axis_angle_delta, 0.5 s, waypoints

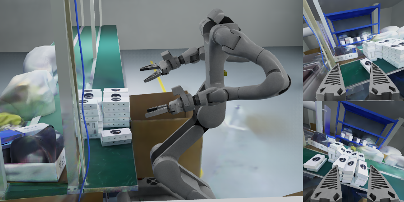R 365 -260 298, 93 -1 -36, 11 -94 31, 119. L 381 193 226, 95 -11 -28, -17 -97 -19, 119. Camera 540 1843 896, -10 -93 -34, -99 11 0

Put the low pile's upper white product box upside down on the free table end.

left position: 6.2 -11.5 -15.2; rotation: -0.67 -0.65 -0.34 19.4
